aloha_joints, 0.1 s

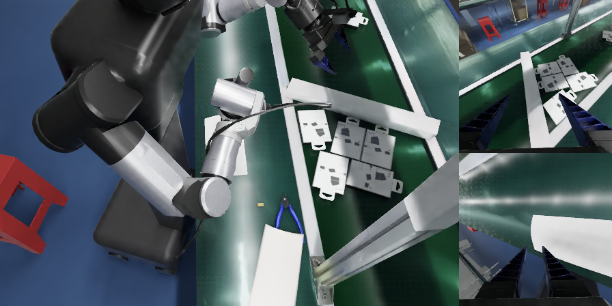R joints -52 -17 69 -109 -57 73 -20, 129 140 78, -19 47 -86, 30 -81 -51, 34. L joints -3 30 24 -127 46 75 102, 437 330 221, 79 -18 -59, -26 -96 -5, 103. Camera 329 -488 951, -15 49 -86, 96 28 0
[-0.050, 0.520, 0.420, -2.216, 0.804, 1.301, 1.783, 1.00, -0.902, -0.298, 1.207, -1.902, -0.999, 1.274, -0.352, 0.33]

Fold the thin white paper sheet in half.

[-0.050, 0.520, 0.420, -2.216, 0.804, 1.301, 1.783, 1.00, -0.981, -0.355, 1.120, -1.946, -1.099, 1.365, -0.350, 0.43]
